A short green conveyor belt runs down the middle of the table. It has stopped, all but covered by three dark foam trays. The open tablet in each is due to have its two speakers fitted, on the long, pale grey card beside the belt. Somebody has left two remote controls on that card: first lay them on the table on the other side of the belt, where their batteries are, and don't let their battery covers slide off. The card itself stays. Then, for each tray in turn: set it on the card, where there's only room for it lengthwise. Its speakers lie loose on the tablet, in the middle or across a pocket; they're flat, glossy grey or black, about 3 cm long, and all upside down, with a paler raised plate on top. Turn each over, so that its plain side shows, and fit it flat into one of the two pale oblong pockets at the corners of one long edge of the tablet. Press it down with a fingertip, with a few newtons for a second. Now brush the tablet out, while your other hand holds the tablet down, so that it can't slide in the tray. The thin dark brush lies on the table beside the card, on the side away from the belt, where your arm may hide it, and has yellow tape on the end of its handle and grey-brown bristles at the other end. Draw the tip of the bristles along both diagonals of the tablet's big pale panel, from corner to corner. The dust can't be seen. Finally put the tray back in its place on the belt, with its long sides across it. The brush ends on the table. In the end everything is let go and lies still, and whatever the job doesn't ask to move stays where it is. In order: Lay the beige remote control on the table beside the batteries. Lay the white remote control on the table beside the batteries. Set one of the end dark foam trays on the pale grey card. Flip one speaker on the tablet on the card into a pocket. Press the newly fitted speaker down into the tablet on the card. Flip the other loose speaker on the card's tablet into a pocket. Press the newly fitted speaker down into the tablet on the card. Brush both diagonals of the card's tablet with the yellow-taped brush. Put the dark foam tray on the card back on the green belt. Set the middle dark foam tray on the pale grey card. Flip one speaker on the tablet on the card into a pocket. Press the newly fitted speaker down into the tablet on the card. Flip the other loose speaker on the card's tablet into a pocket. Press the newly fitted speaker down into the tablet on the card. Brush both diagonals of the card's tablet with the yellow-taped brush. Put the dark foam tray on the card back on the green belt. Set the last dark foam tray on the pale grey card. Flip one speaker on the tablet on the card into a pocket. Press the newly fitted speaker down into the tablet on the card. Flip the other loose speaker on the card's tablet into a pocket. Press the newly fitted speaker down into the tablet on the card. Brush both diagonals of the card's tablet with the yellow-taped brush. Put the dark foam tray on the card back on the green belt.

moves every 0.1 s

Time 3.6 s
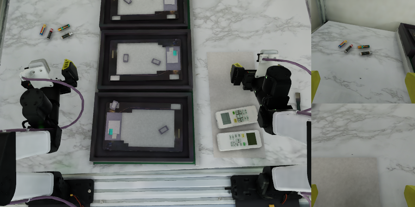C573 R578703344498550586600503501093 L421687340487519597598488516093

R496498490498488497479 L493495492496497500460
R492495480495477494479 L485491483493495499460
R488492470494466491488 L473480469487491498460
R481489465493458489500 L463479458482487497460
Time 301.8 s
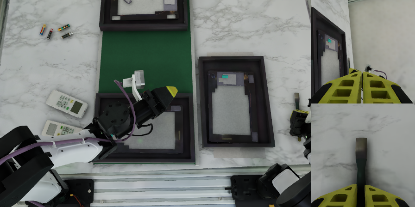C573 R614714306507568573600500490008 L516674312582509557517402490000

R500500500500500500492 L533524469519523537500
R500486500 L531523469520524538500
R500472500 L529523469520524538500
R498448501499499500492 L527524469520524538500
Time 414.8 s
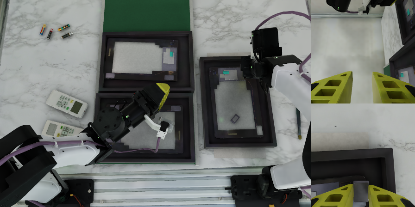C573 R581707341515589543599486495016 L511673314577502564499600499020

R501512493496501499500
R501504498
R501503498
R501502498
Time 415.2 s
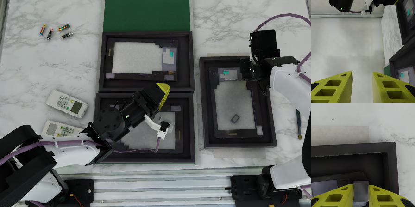C573 R581708340516589542599485494016 L511673314577502564499600499020

R501502498
R501502498
R500502498
R500502498
R500501498
R501501498
R500501498
R500501498
R500501498
R500501498
R500501498
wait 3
R499501497
R497501496
R495501495
R494501494
R494501493
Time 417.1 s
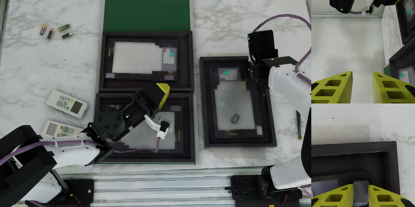C573 R580708340518589542598483493016 L511673314577502564499600499020

R495501491
R496501490
R496500489
R496500490
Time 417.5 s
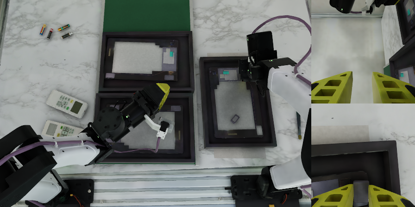C573 R580708340518588543598483492016 L511673314577502564499600499020

R496500490499498502500
R496500490498498502500
R496500490498498502500
R496500490498498502500
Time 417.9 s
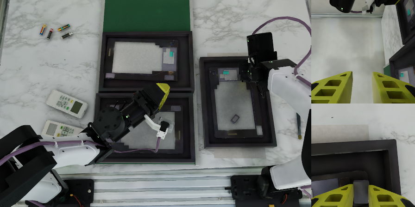C573 R580708340518588543598483492016 L511673314577502564499600499020

R496499491498498502500
R496499492498498502500
R496499494498499502500
R496498497
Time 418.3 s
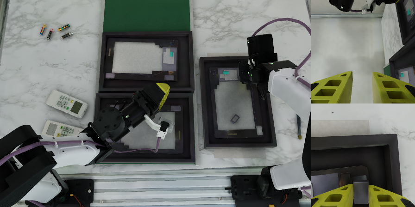C573 R580709338518589543598484493016 L511673314577502564499600499020

R497498497
R498499497
R498499498
hold
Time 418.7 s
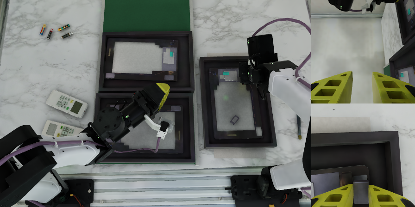C573 R580708337517589542598484493016 L511673314577502564499600499020

hold
hold
hold
R499499501500500501514
R499499501500500501506
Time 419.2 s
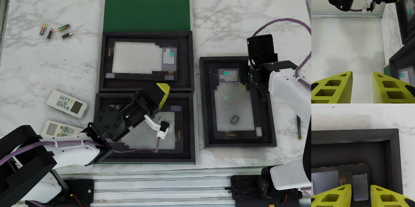C573 R580708337517590541599484494023 L511673314577502564499600499020

R499499503
R499499505
R501499505
R501499505
R501499505
R501499505
R501499505
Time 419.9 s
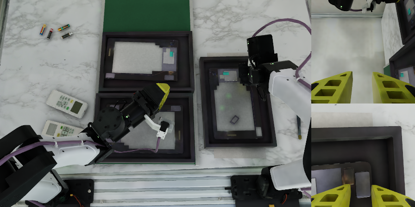C573 R579709336516590540599485494022 L511673314577502564499600499020

R502494505497499501511
R502490504492499503511
R504491505483497507506
R507495505475496509500
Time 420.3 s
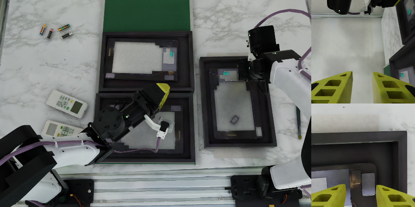C573 R578706338510594532599491496032 L511673314577502564499600499020

R510501499470495510500
R508504491468494510500
R504504485476494507500
R502502484484495504500
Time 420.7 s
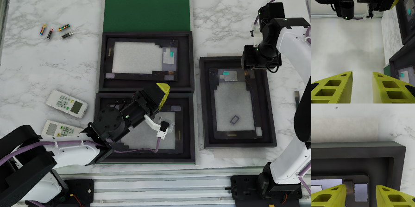C573 R580706340501600508600499500032 L511673314577502564499600499020

R502501485491496502500
R503500493495497501500
R505500499
R505500502
